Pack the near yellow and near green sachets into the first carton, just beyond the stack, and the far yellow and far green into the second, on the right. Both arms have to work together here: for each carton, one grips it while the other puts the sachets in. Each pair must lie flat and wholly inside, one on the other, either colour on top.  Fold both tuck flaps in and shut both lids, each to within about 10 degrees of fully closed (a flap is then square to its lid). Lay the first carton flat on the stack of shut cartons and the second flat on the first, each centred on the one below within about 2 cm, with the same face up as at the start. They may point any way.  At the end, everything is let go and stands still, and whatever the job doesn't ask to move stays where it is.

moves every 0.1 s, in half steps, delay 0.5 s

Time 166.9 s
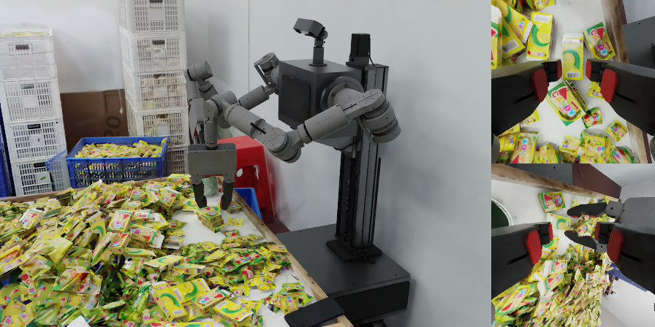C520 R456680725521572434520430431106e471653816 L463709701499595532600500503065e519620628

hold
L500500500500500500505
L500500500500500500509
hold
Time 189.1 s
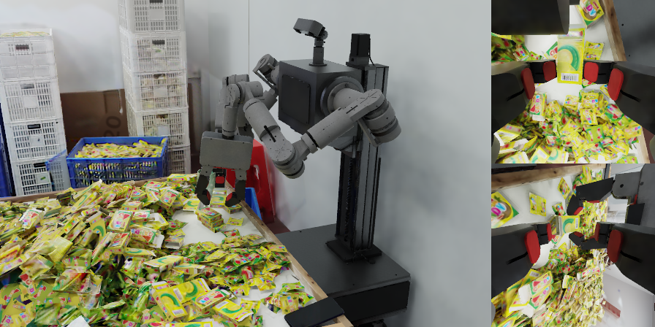C520 R469677693496564424497423436106e493667795 L471695674488597521599513494024e523624608

R503502512e520500473 L471498454491566509500
R507502509500498498500e513498483 L471500454491566509500
R517510483506490500500e491492491 L471500452491564507500e494478502
R525518458510484505500 L471498452491564507500e493478510
R530526442512480505500 L471498454493566508500
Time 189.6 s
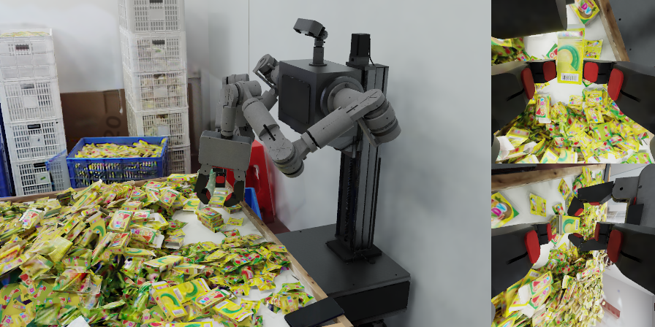C520 R469676694496564424498423436106e495667793 L469695673490597521596515478024e522622607

R537528432514476505500 L471500452493566508500
R537526430514476507500 L475510462496552506500
R537528428514476507500 L482522473498540504500
R535528432514478505500e462460469 L491538487498520502500e501522508
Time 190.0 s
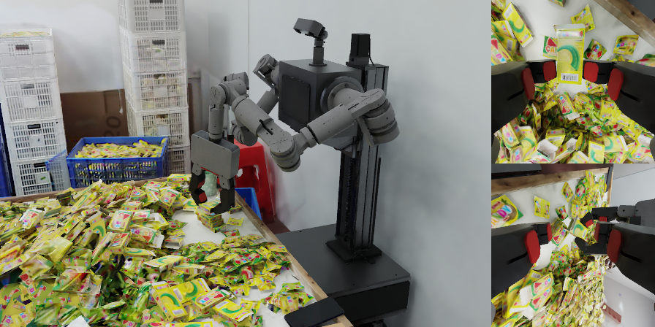C520 R472679693499567426500426433106e497665787 L463695661493598519573518434024e521615604

R532528436512480505500e462458471 L498554496e505542508
R526530440508484505500 L500560500
R524538446506488504500 L500560500
R518542447502494504500 L500534500
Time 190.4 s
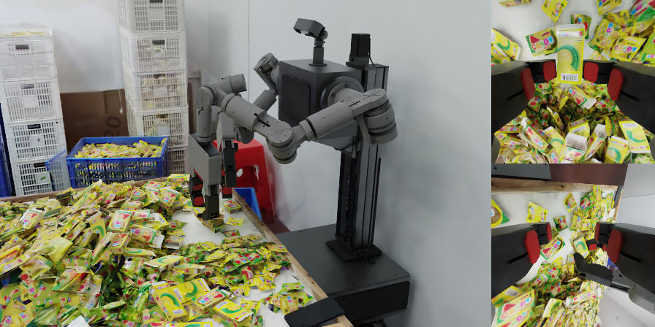C520 R480685679509574434515433427106e492660780 L457697651496599517538517409024e520610605

R514544449500498504500 L500508500
R511544453e502500496
R511546455500498504500e498500498
R506528476
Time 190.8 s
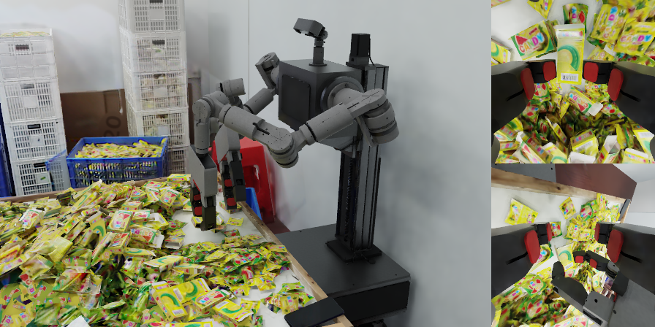C520 R486692666515579441528439425106e487653774 L456707652497598517533517407024e521615607

R500506496
hold
hold
hold
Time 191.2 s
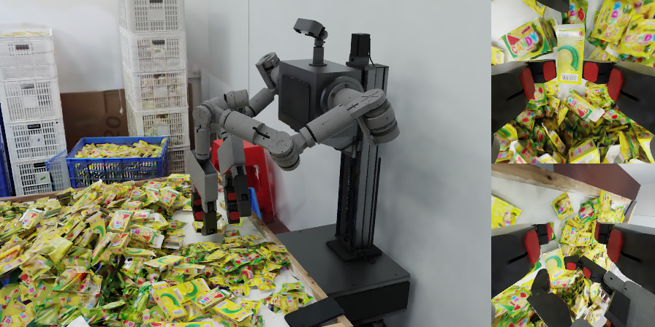C520 R489701655514580442531441426106e489653771 L457711652498599517533517407024e521618607

R502512496500500498500 L502508498
R502524496 L502518496
R500520500 L502520494498498500500
R500518506 L502520494
R497512508e489508519 L502512496
R497508510e487508521 L502504498
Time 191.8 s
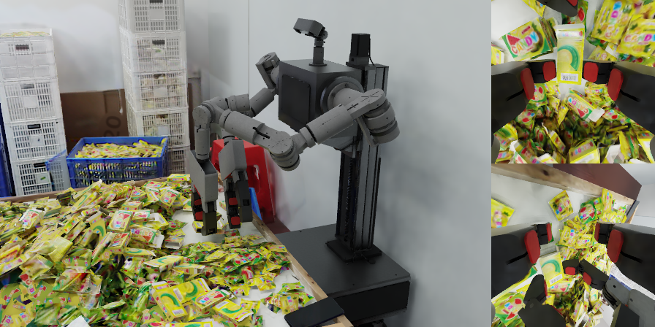C520 R489704653514580442532441426106e489653771 L457710652497599517533517407024e521618607

R497506512498500502500
R497506512
R503506510497500510500 Le499506510
R509506509495500516500 Le499506510
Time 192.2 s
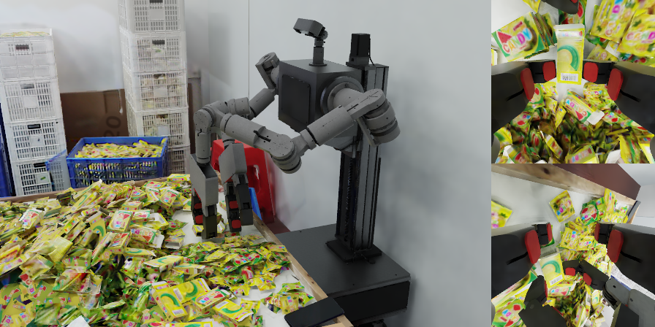C520 R490707653514580441531440426106e490654773 L457714651497599516533516407024e522620606

R513504509493500518500
R511504509495500518500e504522530
R511504511495500516500e500516528
R511504511495502516500
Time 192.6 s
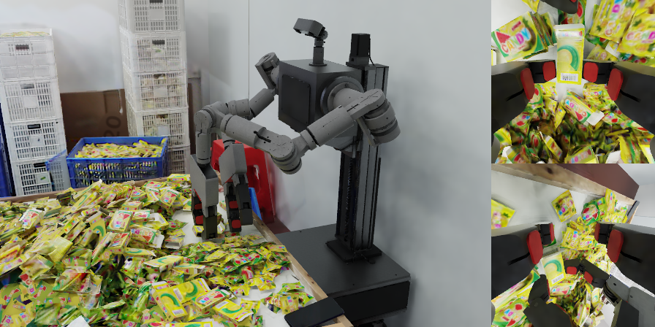C520 R490707654513579440533439428106e489657776 L457714650497599516533516407024e522620606

R508504507497502510500
hold
hold
hold
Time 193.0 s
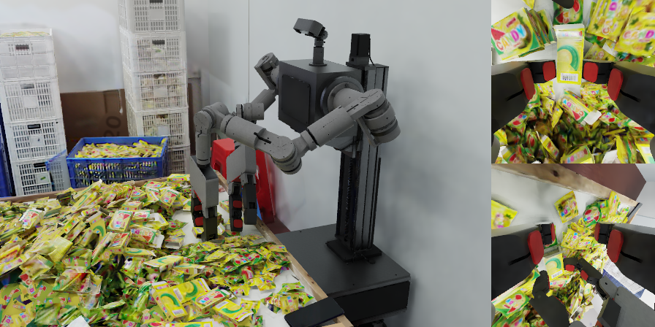C520 R492708655503577436541441431106e492662781 L457715649497599515534515407024e522621606

hold
R492500497 L502500502
R486500493 L504500502
R485500491 L504502502
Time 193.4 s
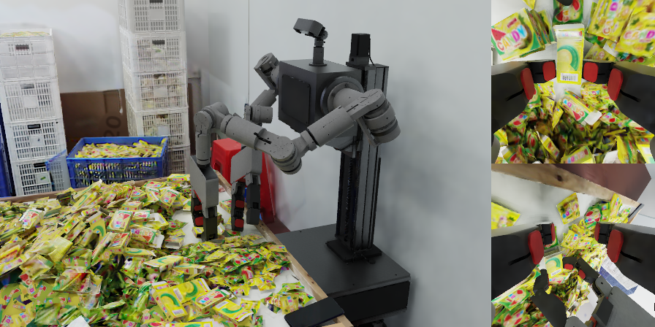C520 R493708657497575434544442432106e494664784 L457715649497599516534516407024e522621606

R485500489 L506502502
R492500493 L504500502
hold
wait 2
R494500500 L502502500
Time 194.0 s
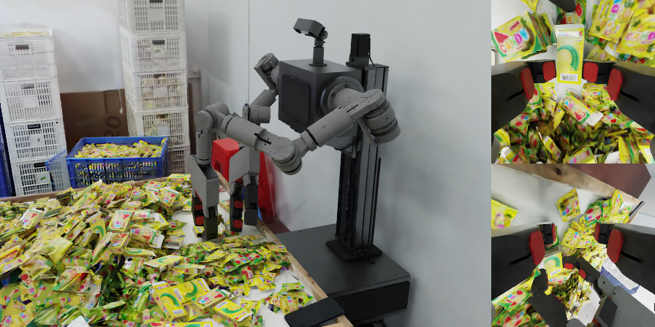C520 R491708655498576434543442431105e493663783 L458715651497599516533516407024e522622606

R490500501
R488500501 L502502500
R486500501 L504504500
R490500501 L502502498
L500500500
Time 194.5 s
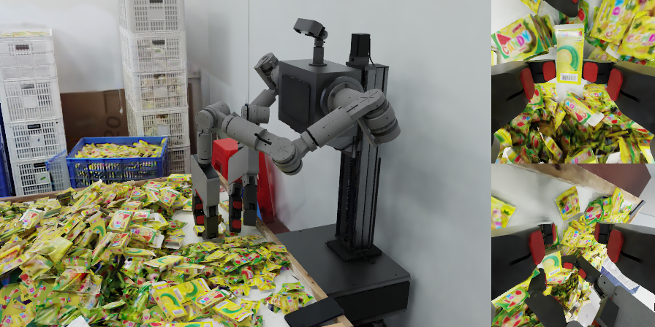C520 R491708655498576434543441431105e492663783 L458714651497599516533517407024e523622606

hold
hold
L502502498
L502500496
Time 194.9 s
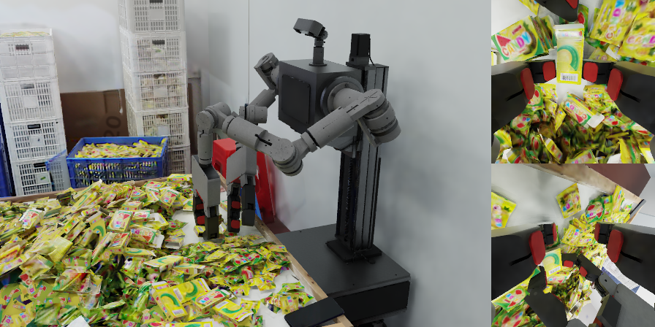C520 R489708655499575434543441431104e492662783 L459715652497599516533517407024e523623606

L502500496
hold
hold
hold
R496500498500502500500
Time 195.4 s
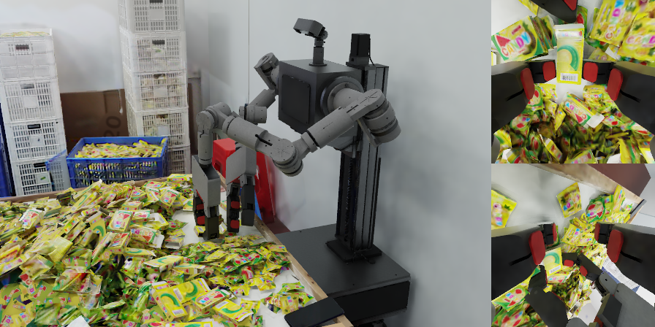C520 R489709655499576434543441432104e491662783 L459715651497599516533517407024e523623606

R490502493502506500500
R489500491502506500500
R490498493502506502500
R490500493502508502500
R488500493502508500500
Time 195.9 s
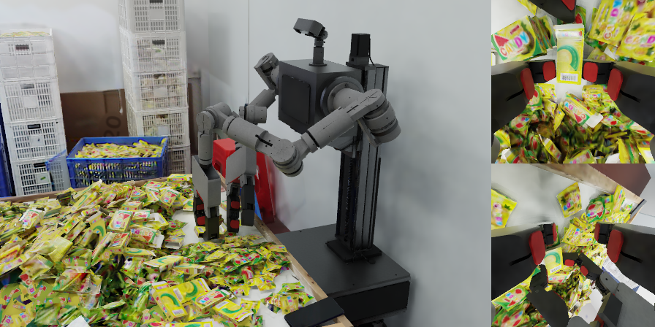C520 R489709655498576434543441431104e491662783 L459715651497599516533516407024e523623606

R494500496e492492493
hold
hold
hold
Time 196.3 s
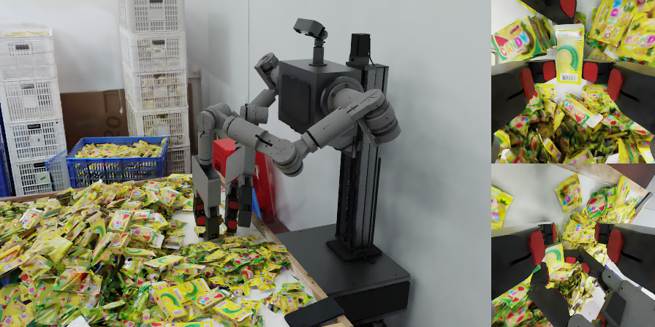C520 R486709653495576436540443429105e492661781 L459715651497599516533516407024e523623606

hold
R502492494
R505484490
R514472497500498500500
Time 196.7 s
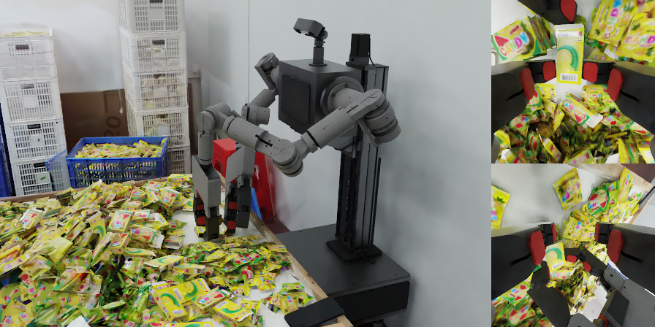C520 R485709653493577437538443427105e491660779 L459715651497599516533516407025e523623606

R522462506500496498500
R526468532499478486500
R528478554498458476500
R527486566498452472500
R521486568498452472500
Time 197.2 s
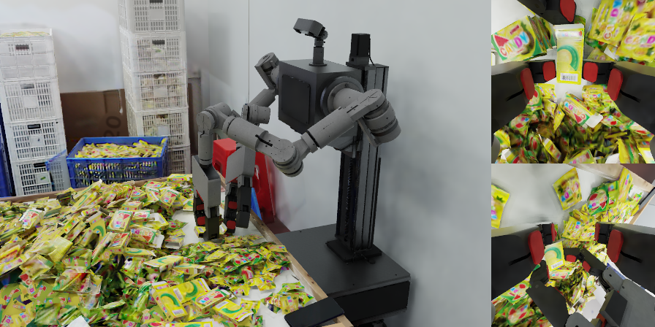C520 R485708653492578438539445426106e490659779 L459715651497599516533516407025e523623606

R515494569502452474500
R509498569502454478500
R499504568503456480500e468440464
R499506566503456482500e478422436
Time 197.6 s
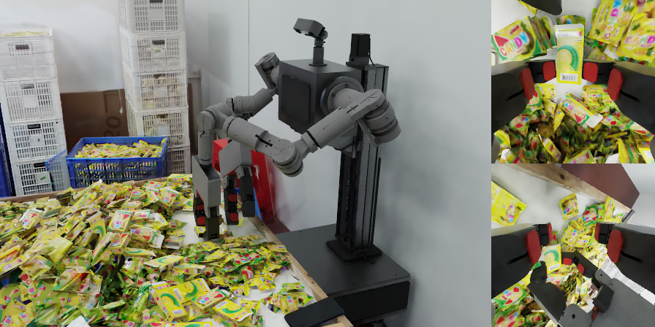C520 R490702661514577438547439436106e483656782 L459715651497599516533516407025e523623606

R503502538503476488500
R502496504500494496500
R502498498
Re497504508
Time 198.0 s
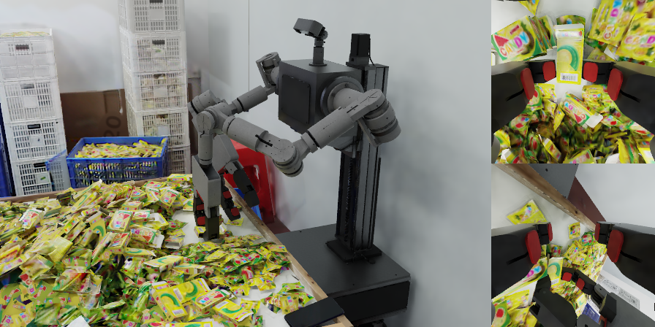C520 R492702676548572450555431453106e472647785 L459715651497599516533516407025e523623606

Re495504510
hold
hold
hold
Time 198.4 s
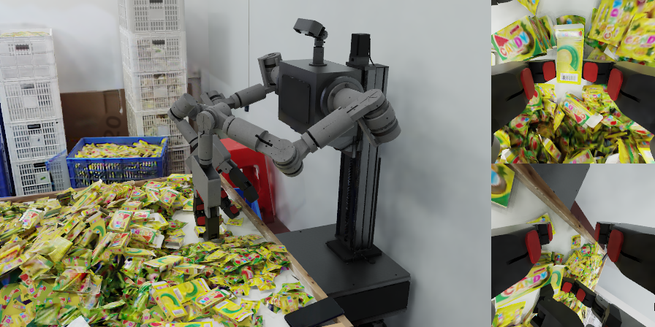C520 R492702683560569459557428461106e470638778 L459715651497599516533516407025e523623606

R502508494496502498500
R507518490494504496500
R500516496
R494512504
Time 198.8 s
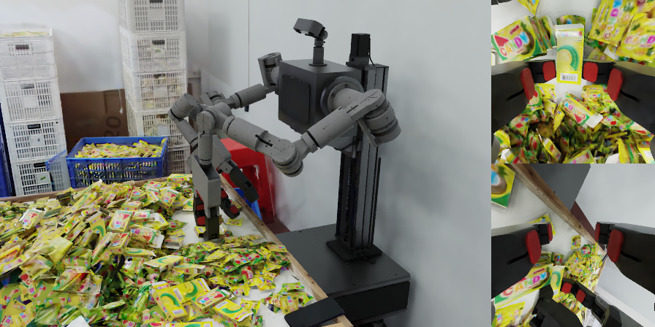C520 R492703683560569460557428461106e470638778 L459715651497599516533516407025e523623606

R494510506
R494510504e507500490
R495506492500522500500e530558530
R497502480500546500500
R496500476498554500500
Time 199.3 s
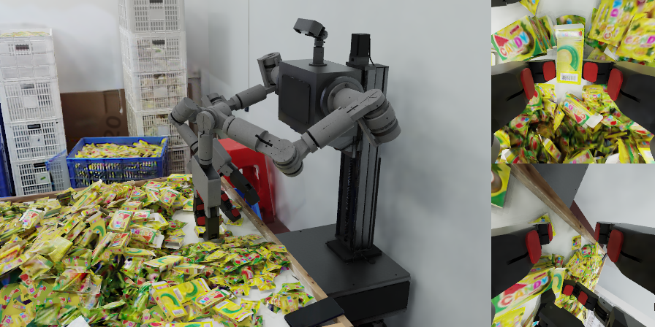C520 R493705682561567458555426462106e471641779 L459715651497599516533516407025e523623606

R494502477500554500500
R494504477500554500500
R491502479500552500500
R489502481500552500500
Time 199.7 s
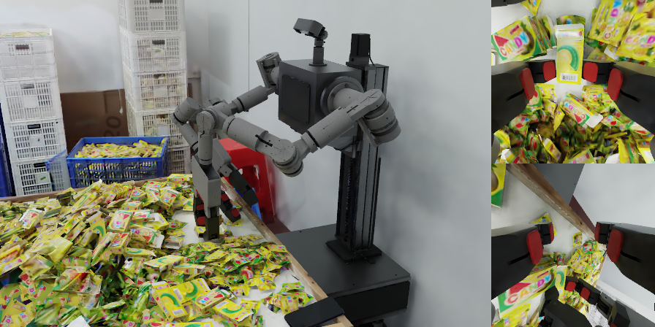C520 R492705681556567451550426456106e475648783 L459715651497599516533516407025e523623606

R485500479500554500500
R485500481500554500500
R483500481500554502500
R491484485500530502500
